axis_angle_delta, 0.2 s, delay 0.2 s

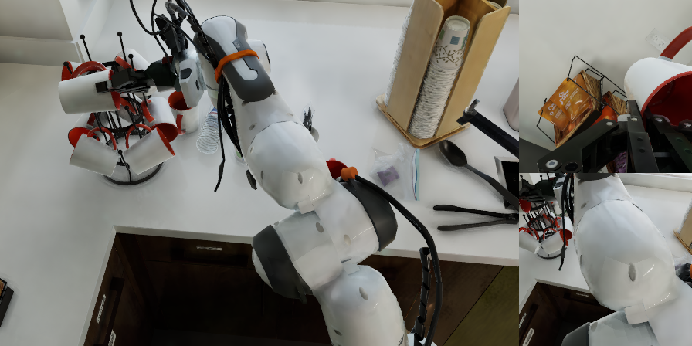R 784 -116 455, 70 70 -14, 32 -47 -82, 5. Camera 19 321 1245, 37 -47 -80, -78 -62 0

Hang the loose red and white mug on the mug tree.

position: 1.2 -1.4 -0.3; rotation: 0.82 -0.28 -0.50 3.1; gripper: 0.0
